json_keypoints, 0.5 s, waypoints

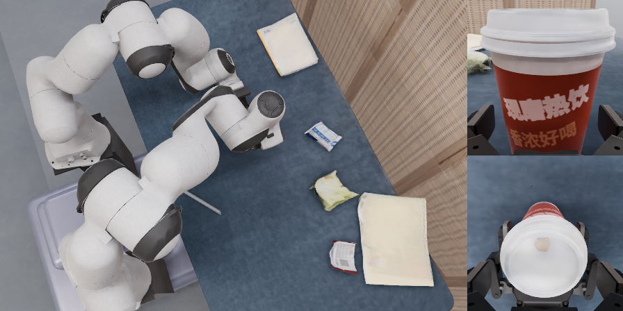R 525 49 142, -2 21 -98, -100 -6 0, 85. L 526 49 45, 6 -99 -14, -100 -6 1, 85. Camera 297 -395 1414, 10 28 -95, 94 -34 0
{"right": {"points": [527.2, 24.2, 259.2, 577.7, 52.7, 141.7, 472.9, 45.9, 142.0]}, "left": {"points": [518.8, 168.0, 61.8, 473.3, 46.2, 45.5, 578.1, 52.4, 44.8]}}

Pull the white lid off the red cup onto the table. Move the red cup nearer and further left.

{"right": {"points": [527.2, 24.8, 249.9, 578.0, 53.0, 132.6, 473.3, 46.4, 132.5]}, "left": {"points": [519.7, 153.2, 62.2, 474.2, 31.6, 45.2, 579.0, 37.8, 44.5]}}
